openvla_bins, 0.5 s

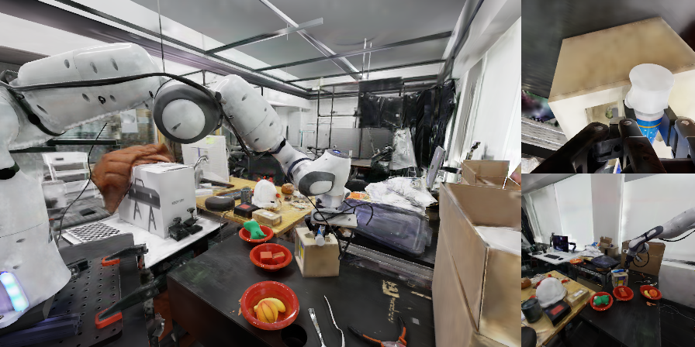R 222 238 787, -2 88 48, -99 -10 13, 24. Camera 558, 0 -98 -20

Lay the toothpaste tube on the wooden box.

128 127 128 128 130 128 146
